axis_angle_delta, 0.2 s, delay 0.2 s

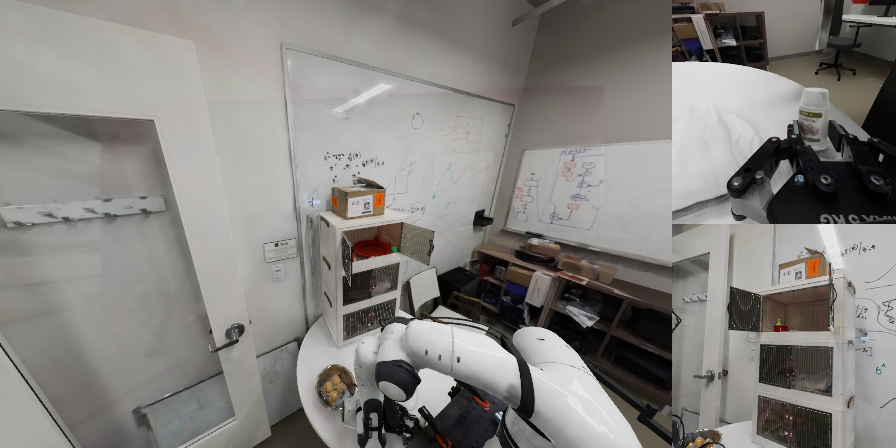R 271 -15 32, -43 -84 -34, -89 45 0, 40. Camera -11 518 1118, 83 -46 -31, -49 -87 -2

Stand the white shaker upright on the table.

position: 0.0 0.0 0.0; rotation: 0.56 -0.49 0.66 0.7; gripper: 5.5
